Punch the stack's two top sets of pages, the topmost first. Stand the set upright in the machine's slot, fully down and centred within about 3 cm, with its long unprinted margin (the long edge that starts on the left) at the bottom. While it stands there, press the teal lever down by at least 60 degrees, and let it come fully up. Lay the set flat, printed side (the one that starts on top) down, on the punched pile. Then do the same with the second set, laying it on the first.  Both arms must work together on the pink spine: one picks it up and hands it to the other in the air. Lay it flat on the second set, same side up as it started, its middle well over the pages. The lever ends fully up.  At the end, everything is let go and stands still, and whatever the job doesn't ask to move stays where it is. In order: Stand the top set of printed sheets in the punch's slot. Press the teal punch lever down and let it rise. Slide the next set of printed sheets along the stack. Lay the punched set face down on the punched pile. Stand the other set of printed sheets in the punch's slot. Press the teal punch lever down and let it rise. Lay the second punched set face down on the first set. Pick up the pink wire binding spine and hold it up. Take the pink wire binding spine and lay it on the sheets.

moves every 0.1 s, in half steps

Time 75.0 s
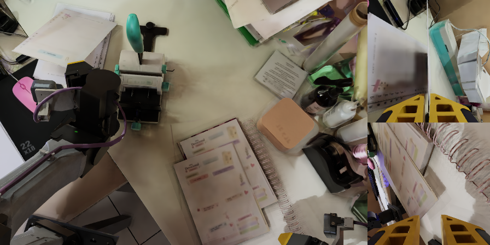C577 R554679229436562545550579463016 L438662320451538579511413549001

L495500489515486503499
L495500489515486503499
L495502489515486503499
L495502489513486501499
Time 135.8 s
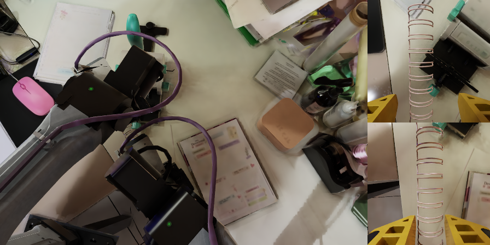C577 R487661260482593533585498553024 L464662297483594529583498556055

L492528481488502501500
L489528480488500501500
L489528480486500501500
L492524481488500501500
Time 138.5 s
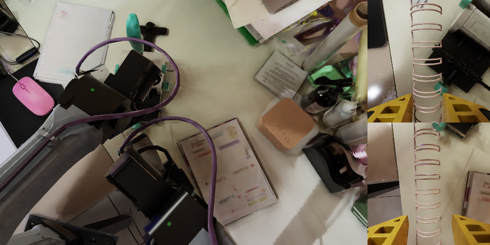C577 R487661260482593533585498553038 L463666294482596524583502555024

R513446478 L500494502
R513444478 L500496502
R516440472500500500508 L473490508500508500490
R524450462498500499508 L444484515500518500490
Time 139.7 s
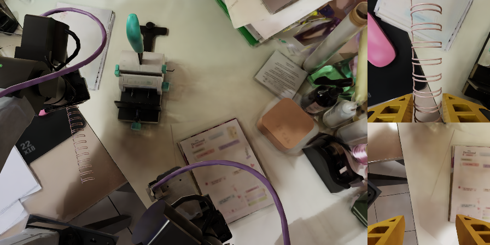C577 R501641244480591536589502545046 L438661306489596526596504528024

R533516484495514487500 L499510601503546495490
R521518493495508489500 L497510612504544493490
R516516496498506490500 L496514616504542493490
R514516497498504490500 L498518613505540495490
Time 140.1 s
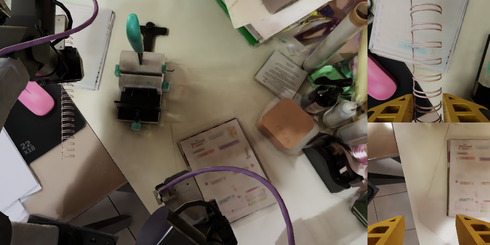C577 R503641243482592536591501542046 L436663320494596526599503512024

R514516497498504490500 L499520611505538495490
R512514497498502490500 L501526609504534493490
R508510498499500494500 L501532609504530493490
R504508499 L501534602503528493490
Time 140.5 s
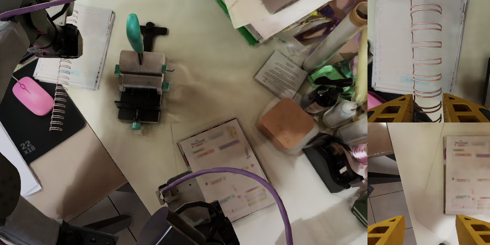C577 R504643242486592536591498540046 L434666335498596528600503498024

R500506500 L506546597503524493490
L511556592503522493490
L514560577501518494490
L515564573501516494490
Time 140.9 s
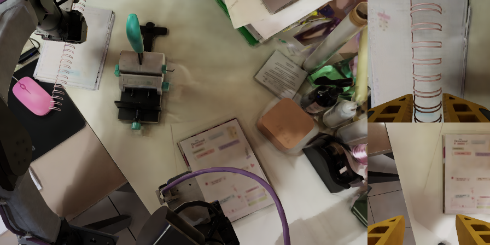C577 R504643242487593535592498540046 L434672347500596527599503490024

L517558566503512493490
L518554561504510493490
L519550555504510493490
L520544549504508493490
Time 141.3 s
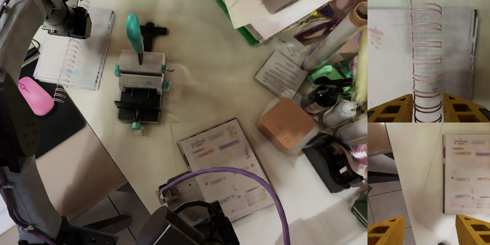C577 R504643242487593535591498540046 L434678353501596527599503488024

L518542541504508493490
L517540531504506493490
L514540525503506493490
L515542521503506493490
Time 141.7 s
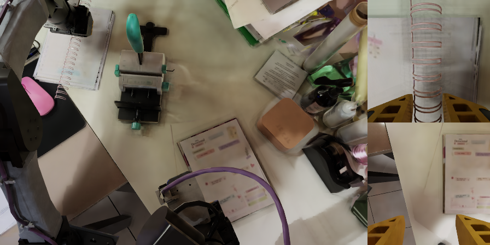C577 R504643242487593535591498540046 L434680355501596528599503488024

L514548517500506492490
L514554515500506492490
L515554511498506492490
L516554507496506493490
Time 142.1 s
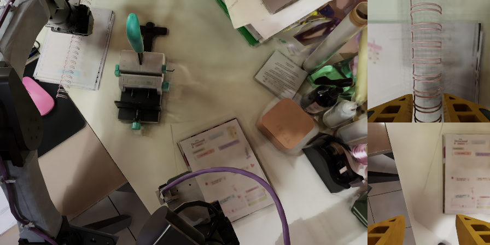C577 R504643242487593535591498540046 L434681356501595530599503488024

L516550507496506493490
L514546505496506493490
L514546505496506493490
L515546503494506493490
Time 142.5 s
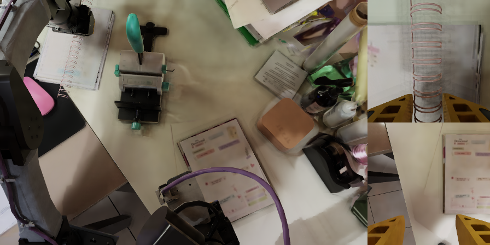C577 R504643242487593535591498540046 L435683357502595530599502487024

L513542501495506495490
L508526500497504497490
L505506503
L503494505
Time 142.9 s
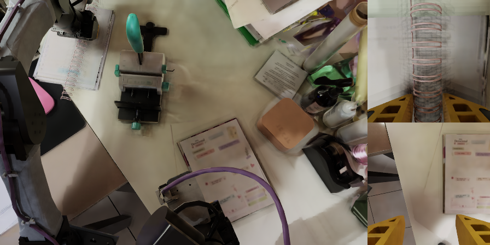C577 R504643242487593535591498540046 L436688357504596528599500485024

L500494502
L500496500
L500496500
L500496500
L500496500
L500496500
L500496500
hold
L500496500
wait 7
L500496500500498500514
